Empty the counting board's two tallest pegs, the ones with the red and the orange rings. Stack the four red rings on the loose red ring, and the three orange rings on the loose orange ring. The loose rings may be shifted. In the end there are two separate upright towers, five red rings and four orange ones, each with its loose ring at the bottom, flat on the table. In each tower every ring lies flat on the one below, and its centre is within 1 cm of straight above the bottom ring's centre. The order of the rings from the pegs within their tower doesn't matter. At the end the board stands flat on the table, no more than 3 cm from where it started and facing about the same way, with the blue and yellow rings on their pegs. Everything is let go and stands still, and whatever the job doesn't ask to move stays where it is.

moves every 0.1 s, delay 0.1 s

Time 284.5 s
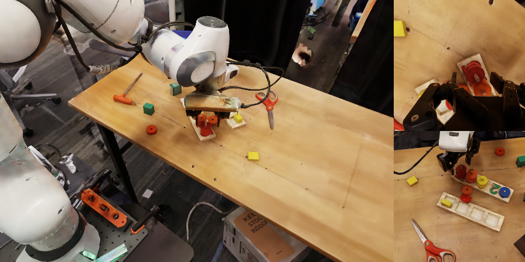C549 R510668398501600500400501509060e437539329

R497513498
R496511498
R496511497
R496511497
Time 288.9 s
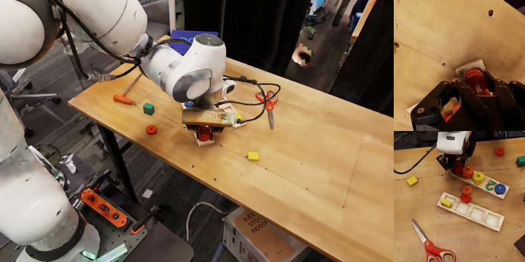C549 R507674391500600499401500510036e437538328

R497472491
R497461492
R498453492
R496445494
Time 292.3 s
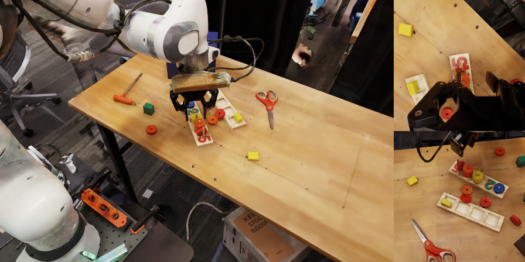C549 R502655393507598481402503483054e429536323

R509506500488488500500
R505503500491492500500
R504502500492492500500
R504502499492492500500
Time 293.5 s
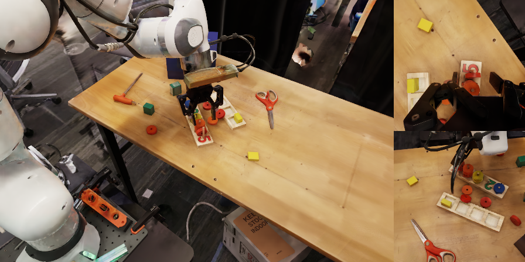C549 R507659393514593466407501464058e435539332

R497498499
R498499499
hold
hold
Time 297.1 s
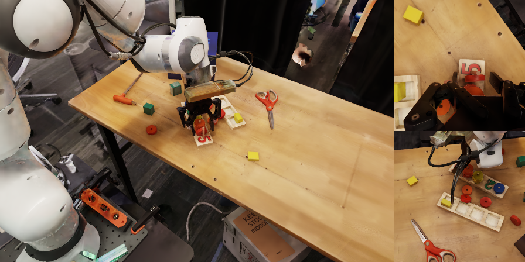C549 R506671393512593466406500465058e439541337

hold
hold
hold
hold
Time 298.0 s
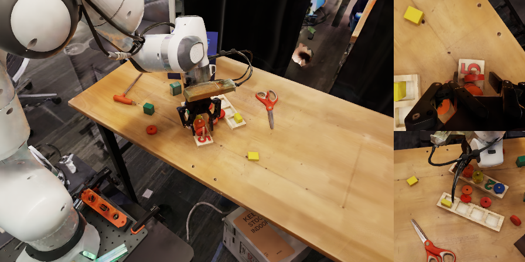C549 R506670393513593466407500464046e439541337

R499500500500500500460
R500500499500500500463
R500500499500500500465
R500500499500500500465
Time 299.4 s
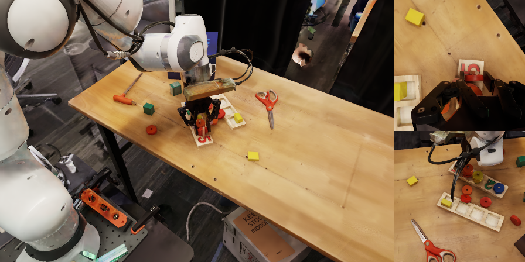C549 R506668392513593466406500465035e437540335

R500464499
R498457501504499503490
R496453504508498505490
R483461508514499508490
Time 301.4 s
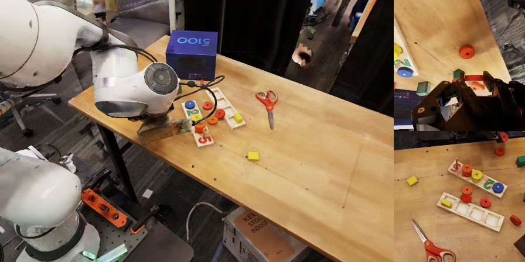C549 R461662400475580555407496463035e422536297

R509516505511501500490
R513515505506501498490
R512512506503501497490
R512511508502501497490
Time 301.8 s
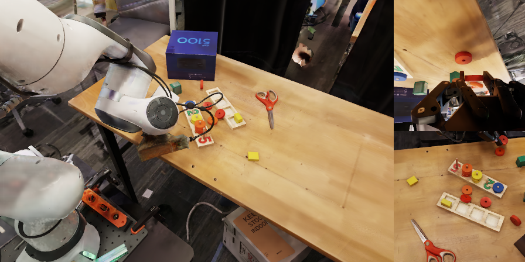C549 R460667399473574562407497463035e428536299

R513510508501501497490
R515510508501501497490
R516509508501501497490
R516509509502501497490
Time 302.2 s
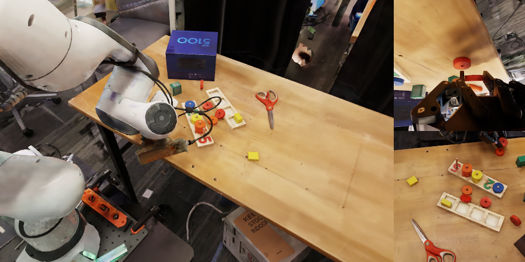C549 R459670399473574561407497463035e429536303

R515507509502501498490
R515504509502501498490
R515502509501501497490
R515500509502501497490
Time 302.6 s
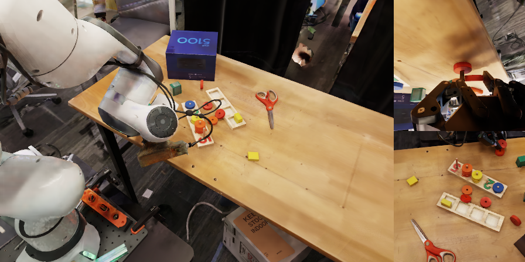C549 R459672399473574561407497463035e429535306

R515499509502501497490
R515499508502501497490
R513499507
R508500505
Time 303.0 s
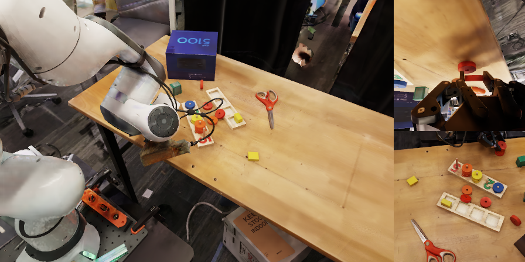C549 R462672401475574563407499464035e430535308

R504501502
hold
hold
hold
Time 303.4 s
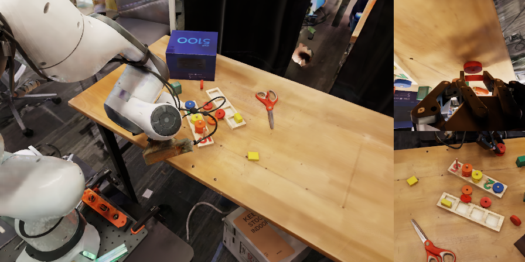C549 R463673401476574563407500464035e430535310

R498499500
R498498500
R499498500
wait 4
R499499500500500501521
R499499500500500501521
R499499499500500501521
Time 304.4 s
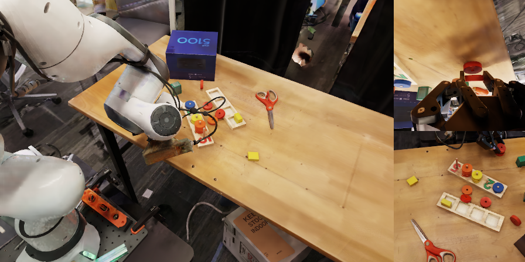C549 R463672402475574563407500464040e430535310

R500499499500500500515
R500499499500500500506
hold
hold
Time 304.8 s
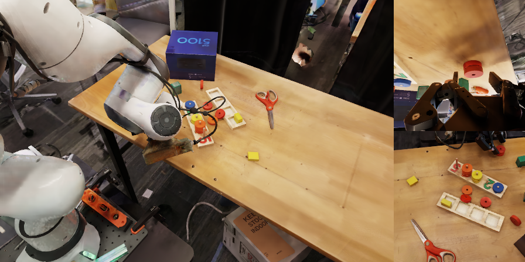C549 R463672402475574563407500464055e430535310

R499501498
R499501498
R499501498
R499501498
R499501498
R500496498
R500492499
R501483499
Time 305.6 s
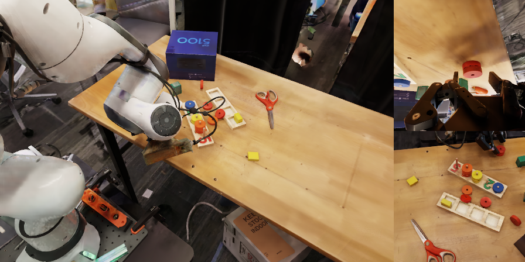C549 R463672402474574562407499463055e429535308

R501475499
R503462501497503499500
R504451502495506498500
R511453513492508497500
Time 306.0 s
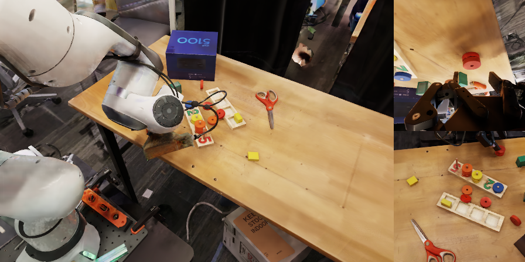C549 R463664402474576560407497463055e427536301

R517459522491510496500
R519472523491509497500
R524486530490508497500
R529497536489508498500
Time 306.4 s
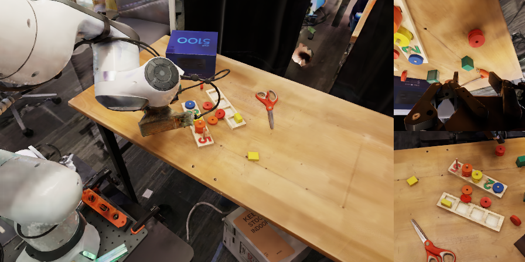C549 R467652407481580557404498471055e422536296

R534504541488508498500
R529509535489506498500
R530513538489505498500
R531513541488505498500
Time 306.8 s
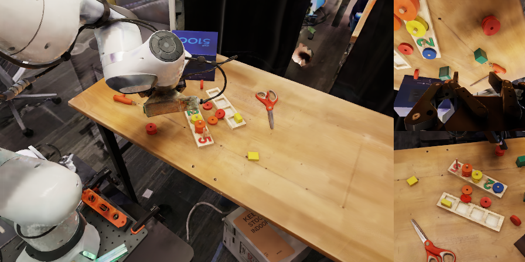C549 R474650416486585551403497477055e423535305

R534512545488506498500
R527512539490505499500
R527513541489505500500
R527513542489505500500
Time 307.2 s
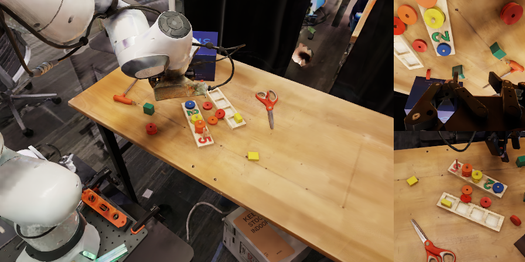C549 R482650425491589545401498484055e426535317

R529512546488505500500
R523512540490504501500
R523513542490504501500
R525515543489505501500
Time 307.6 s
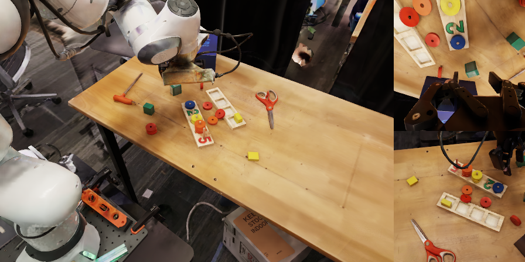C549 R489650435495592538401499489055e429537328

R527514547488506501500
R521515541490504501500
R522520542489504501500
R523525543488505501500
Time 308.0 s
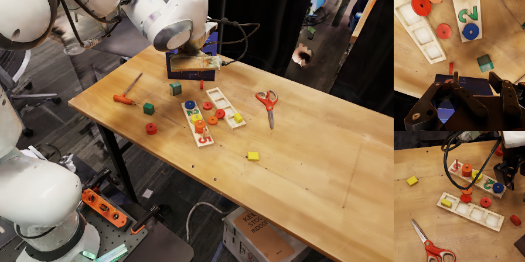C549 R496650444498595531400500495055e433541339

R524528545487506501500
R521540541489505501500
R516550534491503501500
R510549525493502501500
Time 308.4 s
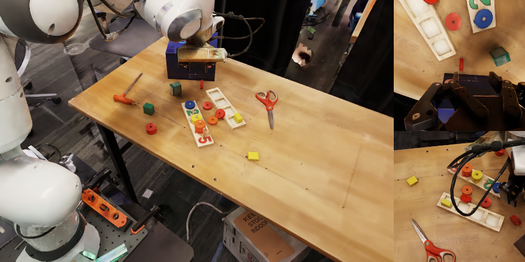C549 R503655452500597523400500501055e436546350

R503548518494500501500
R498542515496500501500
R495537513
R494531513
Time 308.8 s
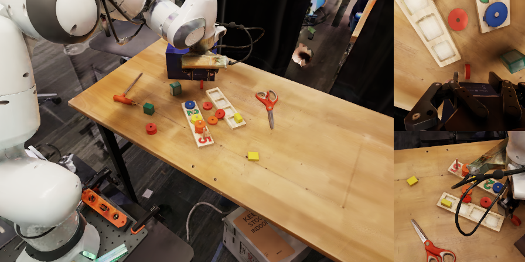C549 R504665454501598518400500502055e438551357

R489524513
R486519513
R484516512
R482515511
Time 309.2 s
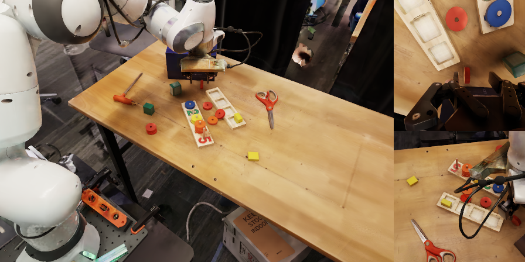C549 R503667455501598518400500502055e438552358

R482515509
R480515508
R480515506
R483514505
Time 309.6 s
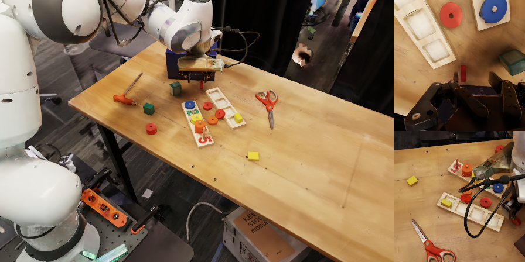C549 R501668456500598518400500502055e438552358

R485513504
R487512504
R488511504
R488511504
R488511504
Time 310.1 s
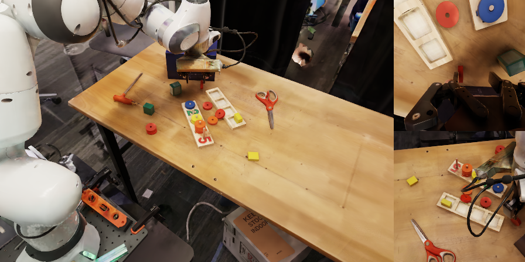C549 R500669456500598518400500502055e438552359

R490510504
R494508503
R497507501
R498507500
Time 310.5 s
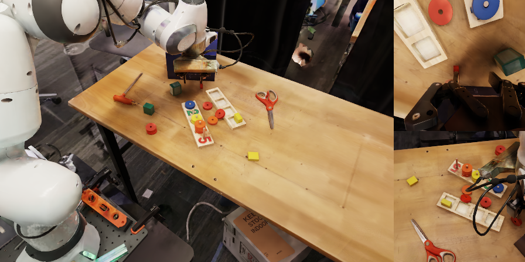C549 R497669457500598518400500502055e437552359

R498507500
R498507500
R498507500
R499507500
R499507500
R499507500
R499507500
R499507500
R499502500
R500497501
R502495501
R504493501
R509493501
R513493501
R518495501
R521496501
R519500502
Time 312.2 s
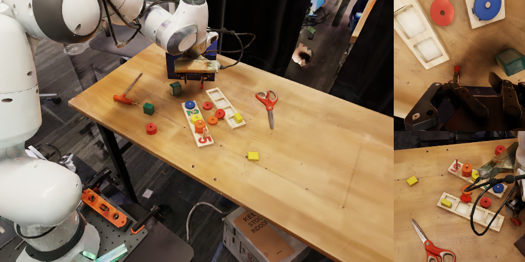C549 R499669457501598519400500503055e438552359

R516504502
R511507503
R508509503499497501500
R504508503499497502500
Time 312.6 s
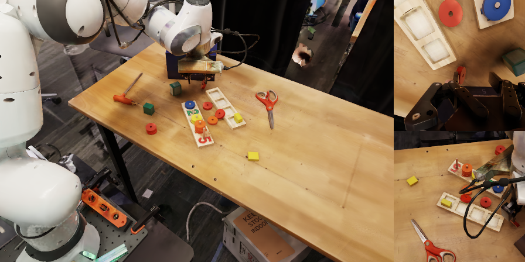C549 R502670456501598519400501504055e439553359

R501507502499497502500
R496507502499497502500
R492507502499497502500
R489507502499497502500
R488507502499497502500
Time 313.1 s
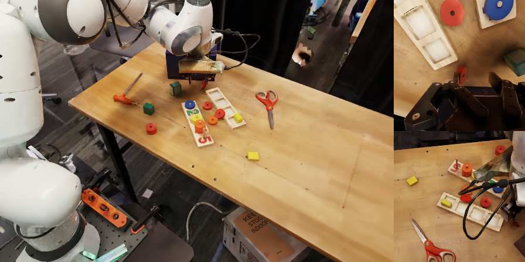C549 R502670457502598519400501504055e439553360

R486507501499497502500
R484507500499498502500
R483507499499498502500
R482507498
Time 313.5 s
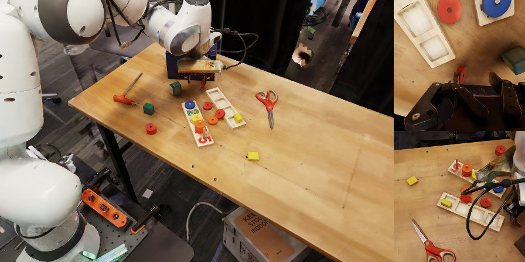C549 R501670458501598519400501503055e439553360

R484507497
R486507496
R488508496
R488508495
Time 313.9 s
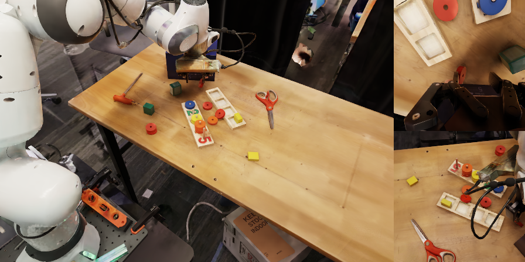C549 R500670458501598519400501502055e438553360

R489508495
R489508495
R489508495
R489508495
R489507495
R489507495
R489508495
R489508495
R489507495
R489505496
R489502496
R488501497
R487499497
R485499497
R483499497
